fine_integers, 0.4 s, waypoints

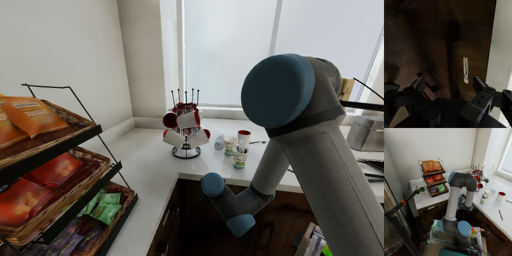R 485 -111 -66, 18 -60 -78, 35 -70 62, 85. Camera 203 411 504, 64 -69 -34, -74 -68 0
48523,-11123,-6596,24047,5286,712,8492

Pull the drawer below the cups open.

46943,-10855,-8348,23465,6068,424,8492
